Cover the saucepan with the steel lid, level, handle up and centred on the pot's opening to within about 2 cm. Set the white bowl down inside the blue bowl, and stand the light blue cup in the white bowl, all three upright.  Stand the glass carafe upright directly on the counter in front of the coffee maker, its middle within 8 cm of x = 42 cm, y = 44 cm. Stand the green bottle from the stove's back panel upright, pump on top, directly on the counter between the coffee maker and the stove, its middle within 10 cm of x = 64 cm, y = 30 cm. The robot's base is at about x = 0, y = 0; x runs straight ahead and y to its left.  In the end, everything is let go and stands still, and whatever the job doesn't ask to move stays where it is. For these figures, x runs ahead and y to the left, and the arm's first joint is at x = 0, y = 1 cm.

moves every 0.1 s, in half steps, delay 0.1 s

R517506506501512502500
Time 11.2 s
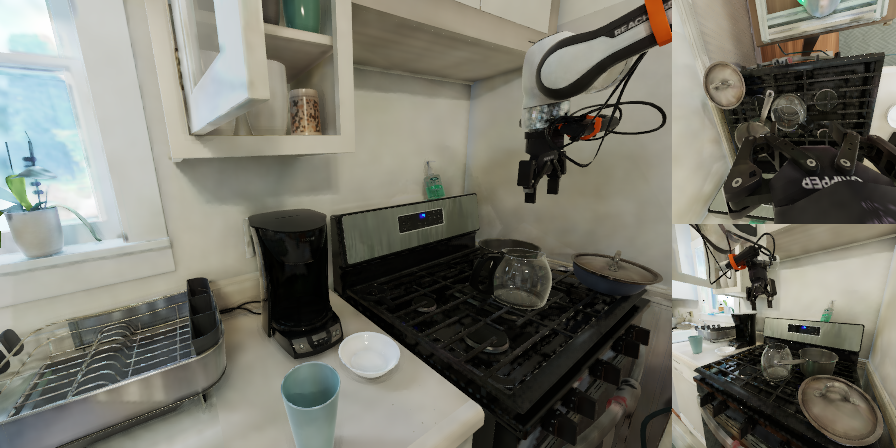C513 R625529416513599507411514457087e661452301

R536510514501524502500
R567520523502546503500
R592528534503562505500
R612536543504578507494
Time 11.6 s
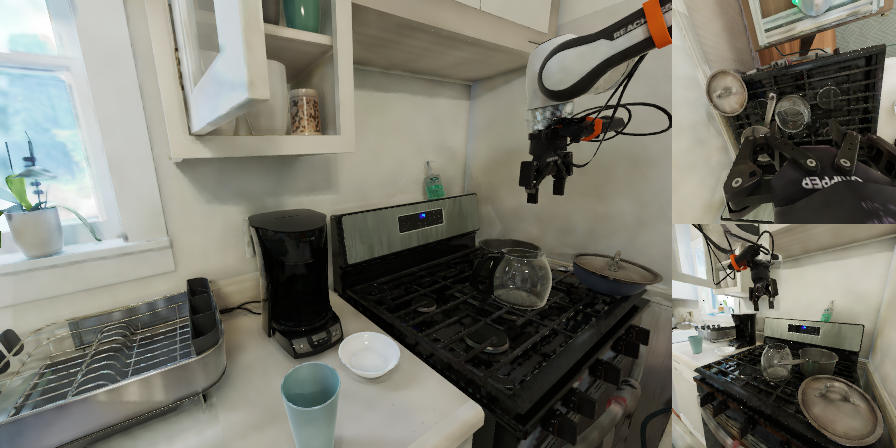C513 R632531417512599505405513473087e660452302

R622542548504588507494
R623542550506594506488
R620542550506598506492
R613538549505598509485
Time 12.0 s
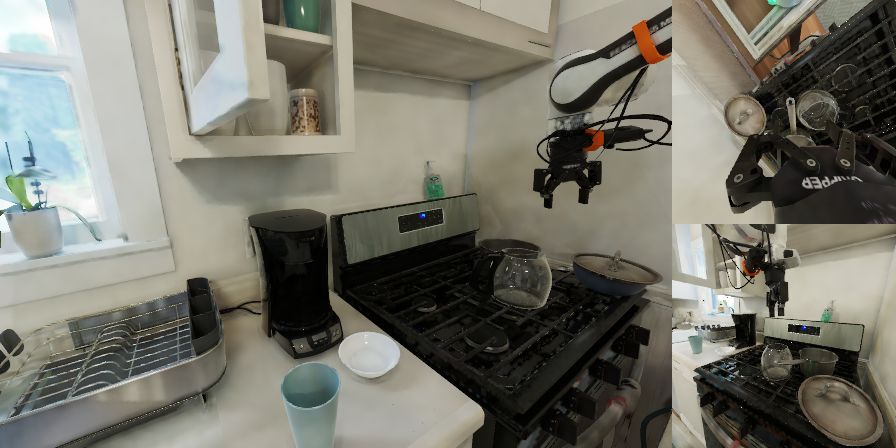C513 R651537424511599501402510519073e657451306

R609534549505600509491
R605532552505600509483
R603530553505600509490
R608532557505600509485
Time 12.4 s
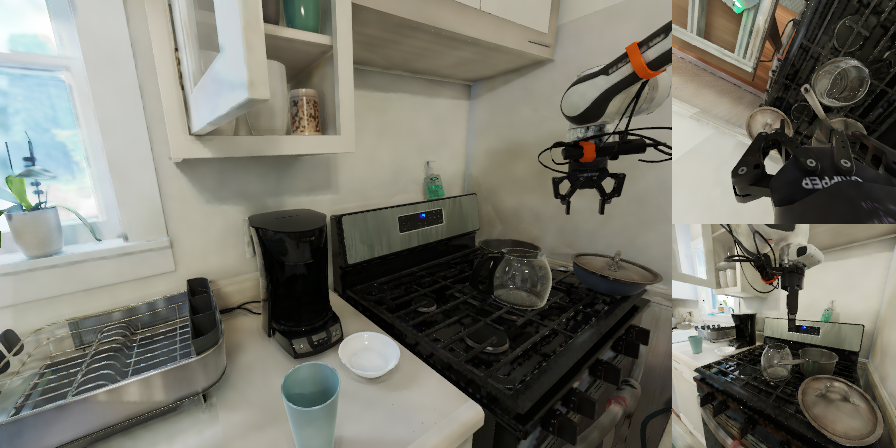C513 R666541428508600499419507559058e655450312

R614534558505598509493
R621536558505592509493
R625538561505586509500
R615544557502576508500
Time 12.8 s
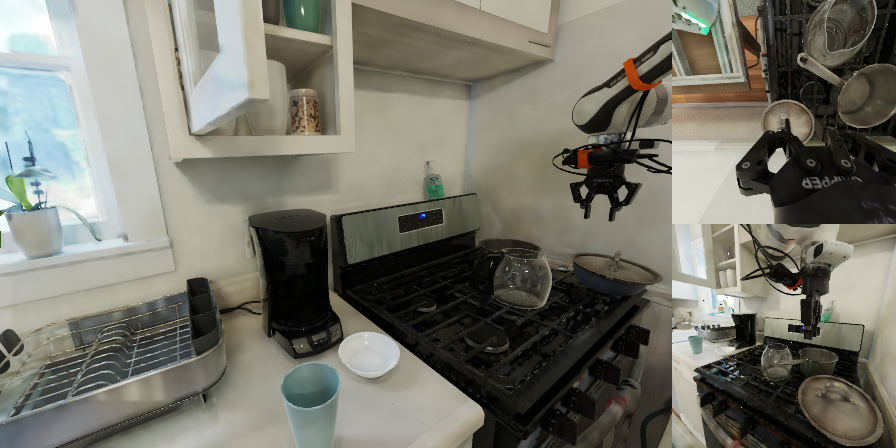C513 R683547434504600499456503590046e655449322

R604550554502566508500
R576558546503548505500
R552566537502534503500
R527558526501520502500
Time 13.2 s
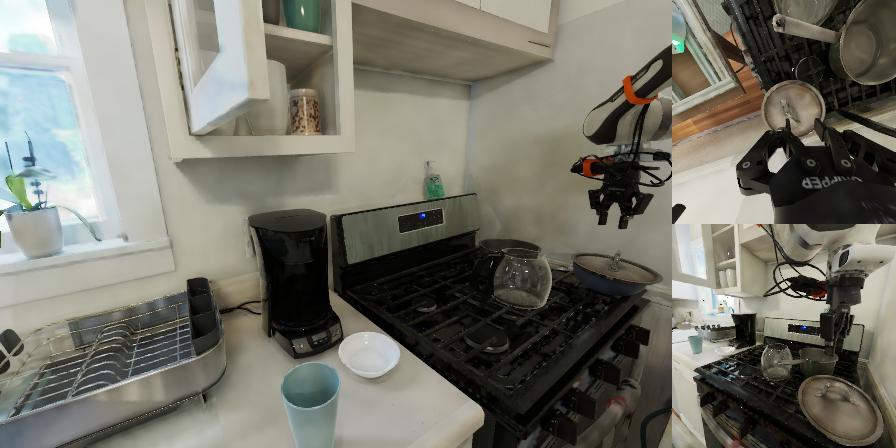C513 R697554440501600500485501599046e657450333

R513548518501512502500
R505528513501508502500
R505512509503506501500
R504500507504504502500
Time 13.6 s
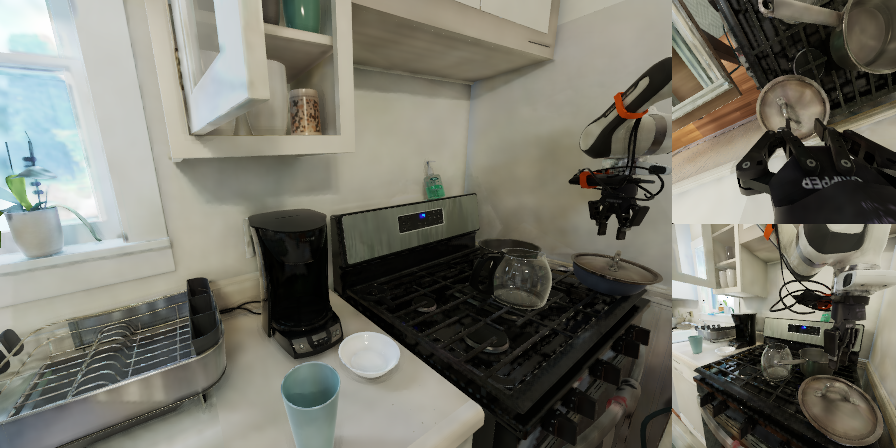C513 R699562442501600498490502599046e658451339

R504496507
R503496505
R503496505
R505496504
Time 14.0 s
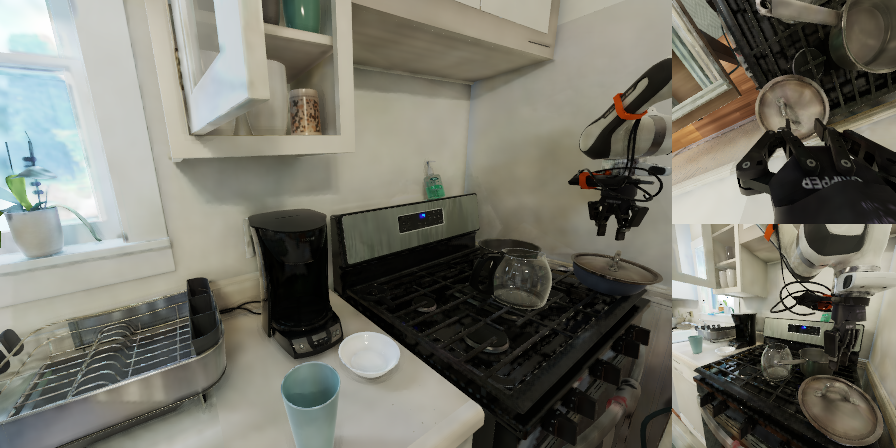C513 R699562442500600499491501600046e658451340

R504496502
hold
hold
hold
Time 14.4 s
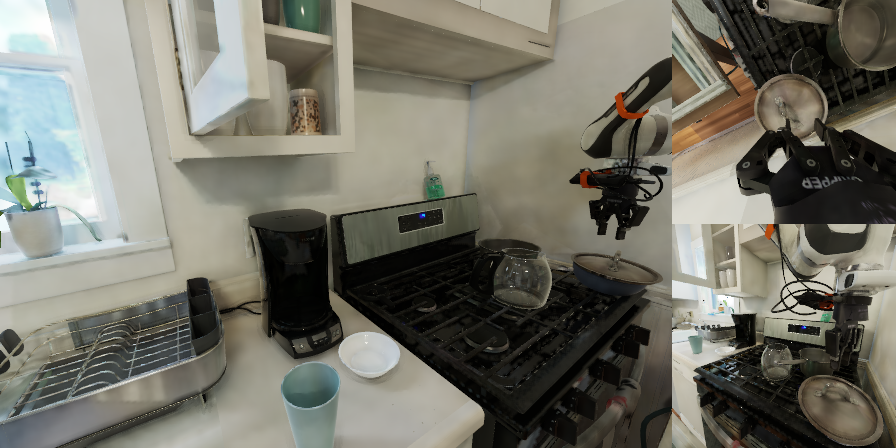C513 R700562443500600500492500600046e658451340

hold
R499504498500488500500
R501508497500476500500
R503516493500458500500
R505522492500444500500
R507530489500432500500
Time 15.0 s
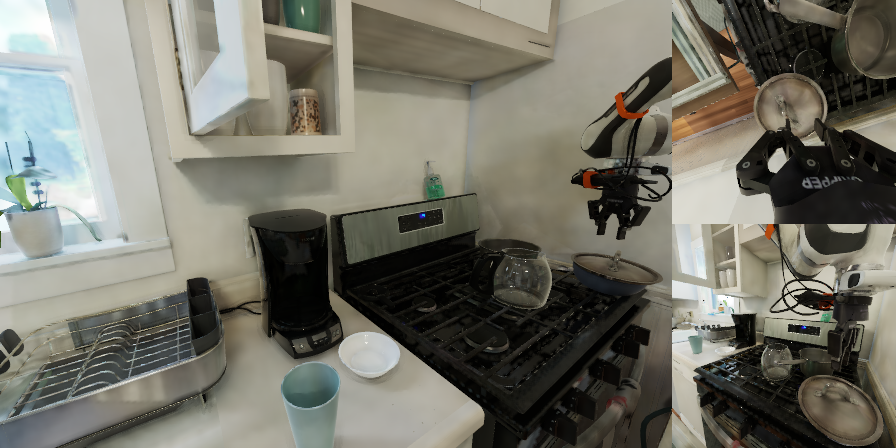C513 R700562443500600500479500598046e658451340

R508536486499422498500
R508538486499422498500
R508536486499424498500
R508534486499432498500
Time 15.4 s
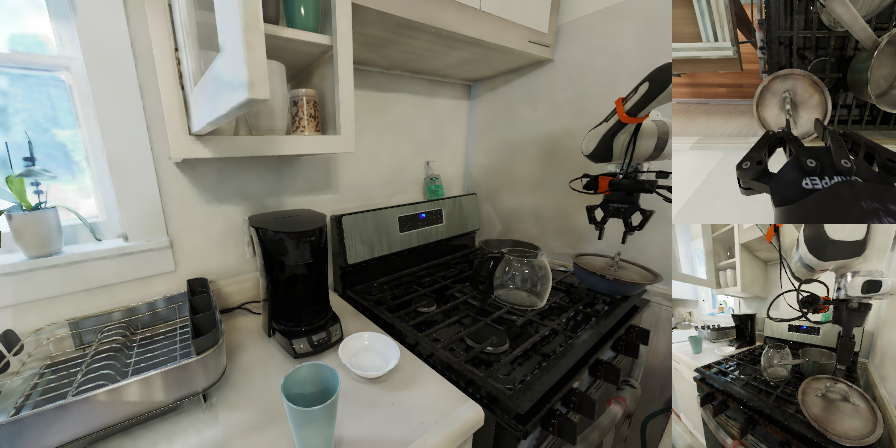C513 R701566442500600500440500580046e659452341

R509532488499438498500
R507536489499448498500
R507542489499454498500
R504544491499468498500
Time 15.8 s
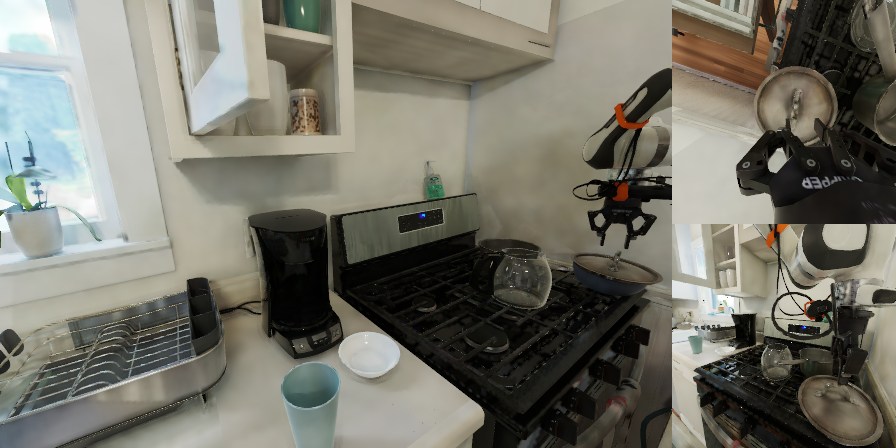C513 R702569441500600500422500562046e659452342

R503546493499480498500
R501536495500490500500
R501526495
R501516495
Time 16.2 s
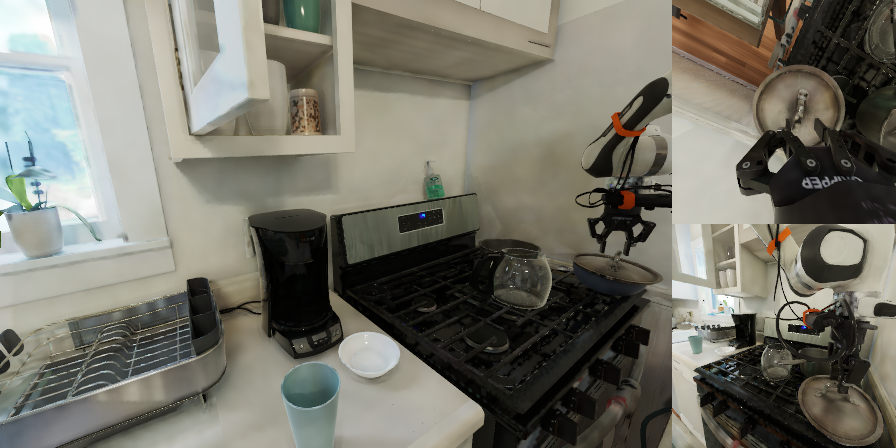C513 R702575440500600500416500554046e659453345

R501512495
R500510496
R500512496
R500512496500498500460
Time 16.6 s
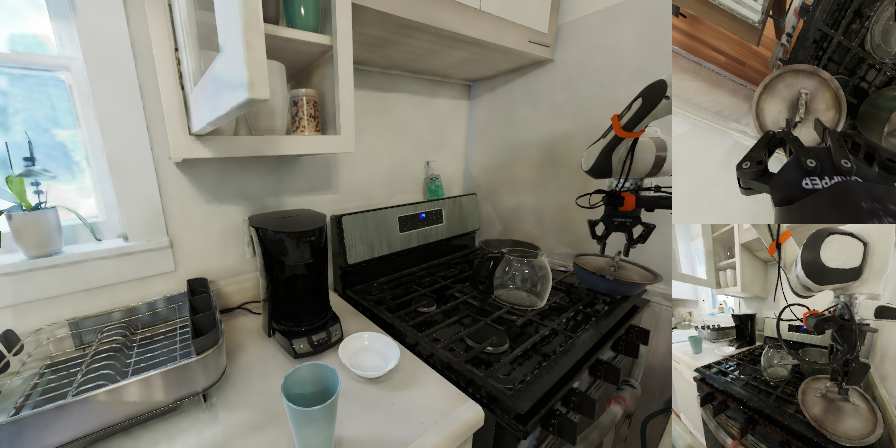C513 R702575440500600500416500554046e659453345

R500512496500498500460
R500512496500498500460
R500510496500498500467
R500510496500498500477
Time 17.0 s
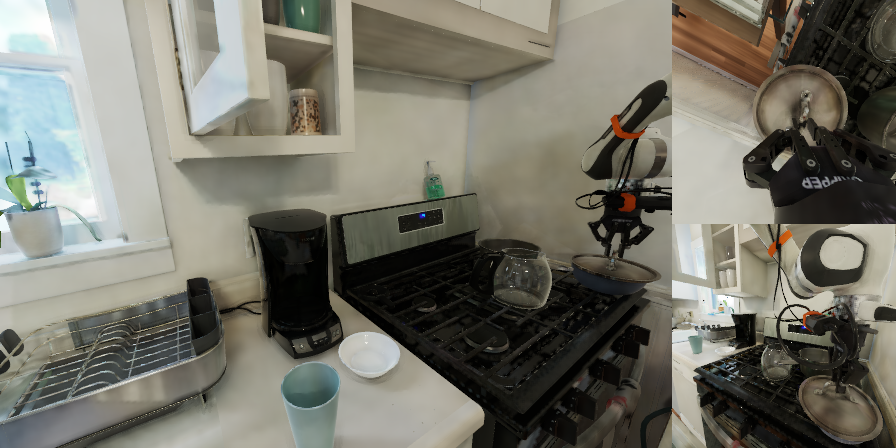C513 R702576440500600500416500554019e659453345

R500506496500500500486
R500506496499500498488
R500506496499500498488
R496488498499500498488
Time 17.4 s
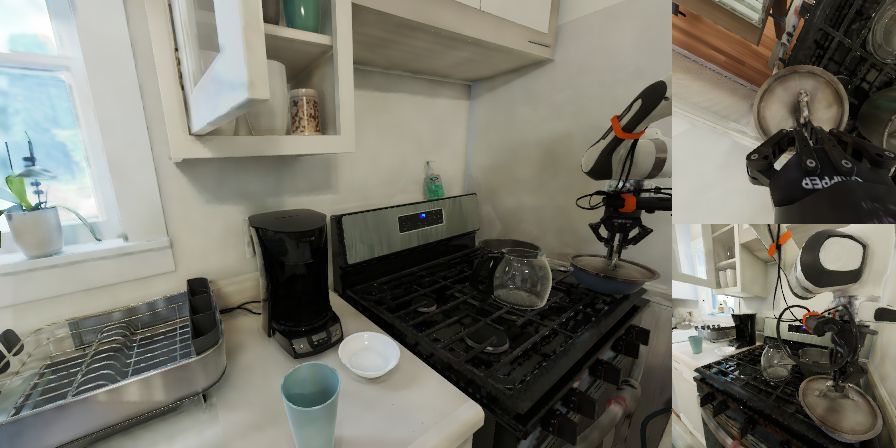C513 R703576440500600500415500553013e659453345

R495470499
R491442501
R488414503
R485400506
R485392506
R490414503
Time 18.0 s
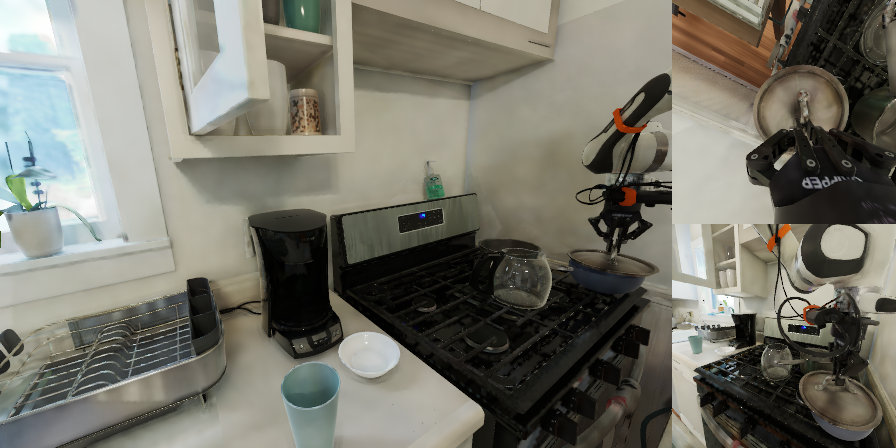C513 R701570441498600501415498553013e659452343

R495436499
R498456497497502495490
R498466497495502496490
R499468498495502496490
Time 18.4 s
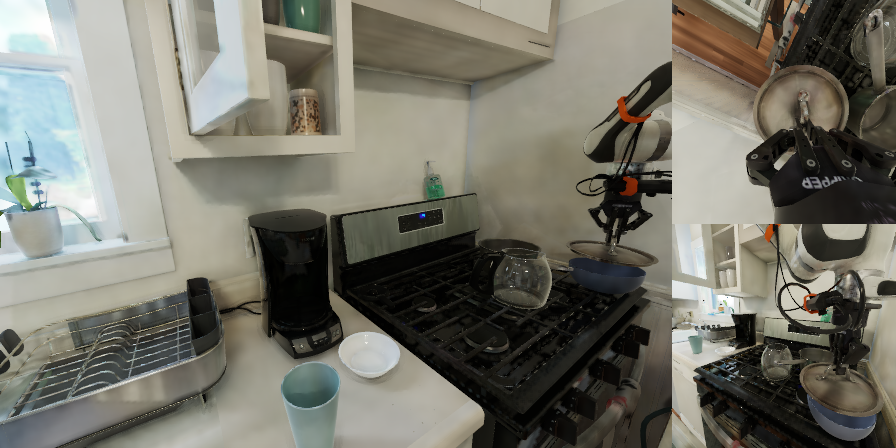C513 R701565442498600502415497552013e659451340

R499468498495502496490
R498470501
R498476501
R497486499
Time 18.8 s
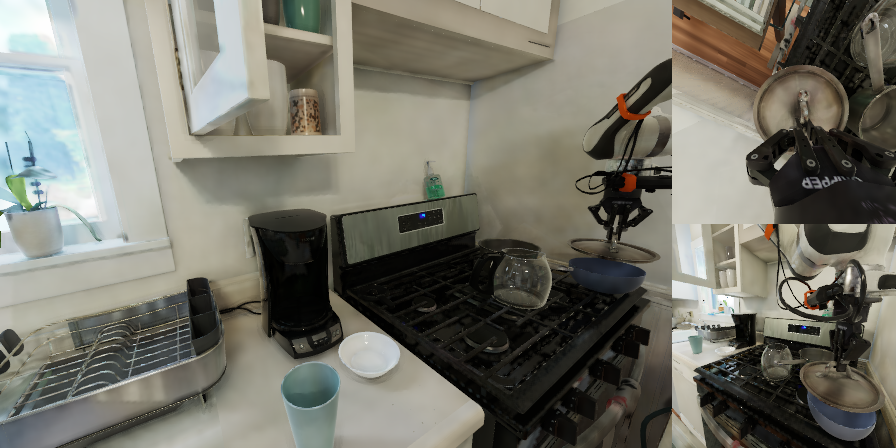C513 R701562441499600500415500553013e658451339

R499496498
hold
R502506499
R500506500
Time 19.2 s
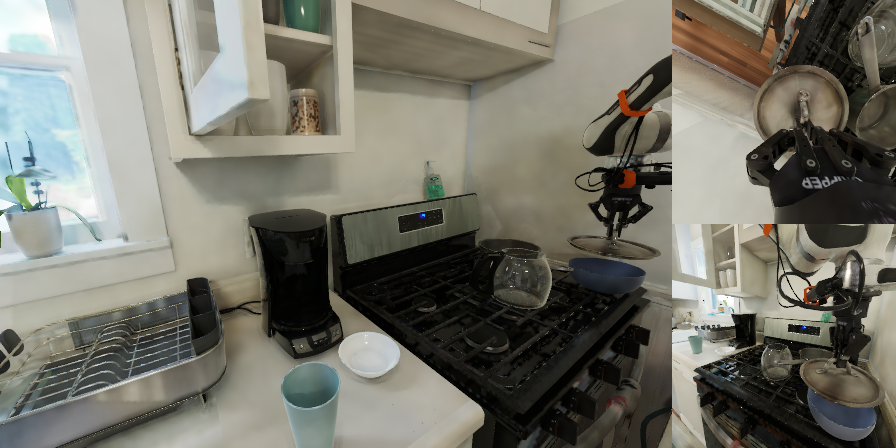C513 R700560441500600500415500553013e658451338

R500506500
R500506500
R500506500
R500506500
R500506500
R500504500
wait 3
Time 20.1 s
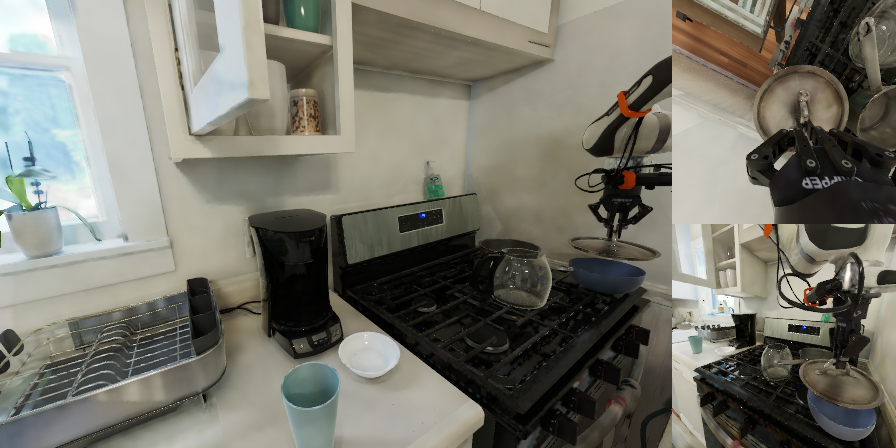C513 R700561441500600499415500553013e658451339

hold
R481498516
R465498530
R434496553498500501490
R413494573497502502490
R398492586493502504490
R392492592492504507490
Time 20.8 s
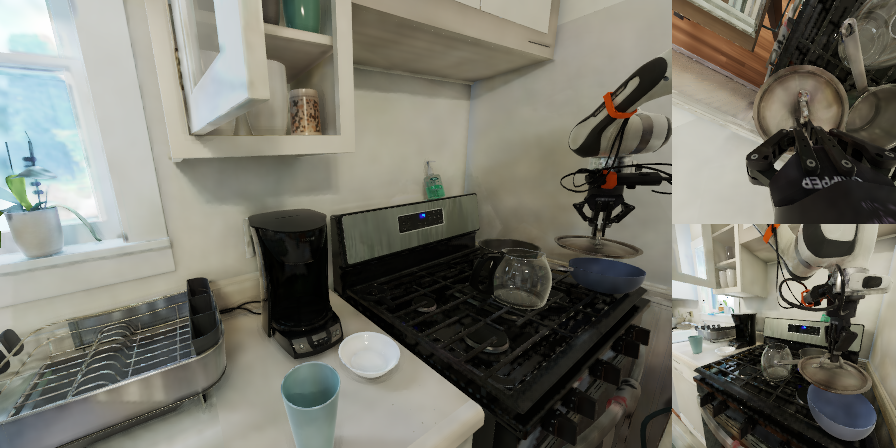C513 R691561447501600499415501552013e657451341

R391492595491504508490
R391492595490504511490
R391492595490504511490
R392492597489504509490
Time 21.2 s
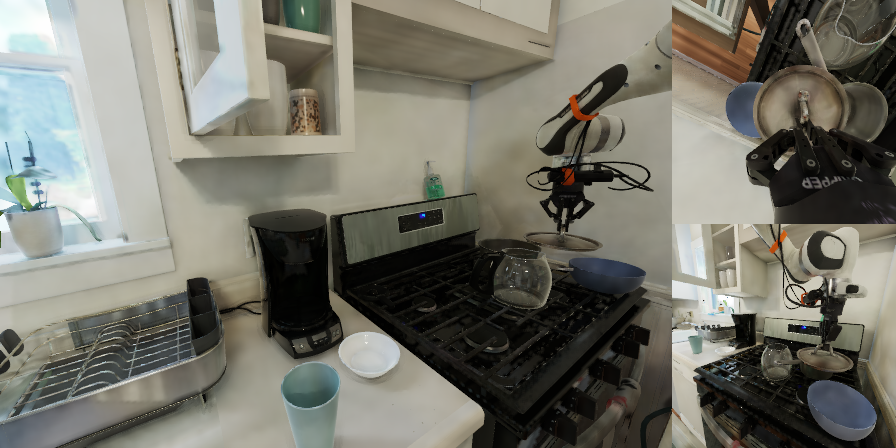C513 R674559459499600496415501552013e654454350

R396492595489504509490
R398494591491504508490
R411496581492502507490
R422498572492502507490
